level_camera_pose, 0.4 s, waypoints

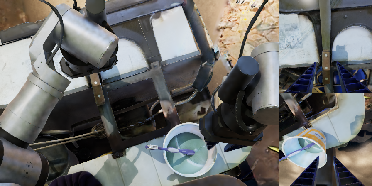R 169 908 127, -15 97 -16, 99 14 -10, 34. L -113 970 319, -4 99 13, 96 0 26, 49. Camera 1011, 0 96 26, 100 0 0
R542727282485597484599514490034 L472742330496599513596500526049

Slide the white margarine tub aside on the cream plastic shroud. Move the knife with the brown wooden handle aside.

R541733281484598485599514491030 L471747330496599514597500525044
